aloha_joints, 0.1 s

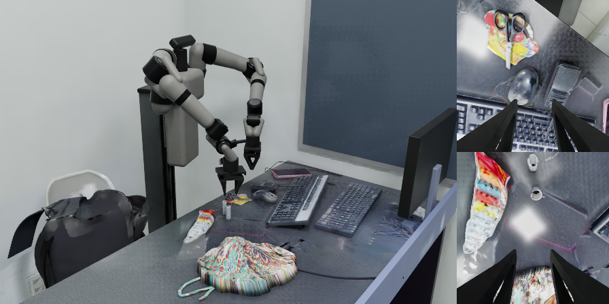R joints -87 66 -111 -95 -8 -11 -45, 327 -317 139, -1 0 -100, 84 54 -1, 39. L joints -72 26 -89 -107 -24 0 -68, 325 -41 141, 0 0 -100, -22 98 0, 40. Camera 833 -1713 839, -32 88 -34, 94 35 0
[-1.260, 0.457, -1.554, -1.875, -0.417, 0.004, -1.180, 0.44, -1.527, 1.146, -1.932, -1.654, -0.132, -0.192, -0.787, 0.43]

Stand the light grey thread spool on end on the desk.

[-1.260, 0.457, -1.554, -1.875, -0.417, 0.004, -1.180, 0.44, -1.531, 1.153, -1.926, -1.650, -0.131, -0.200, -0.784, 0.44]
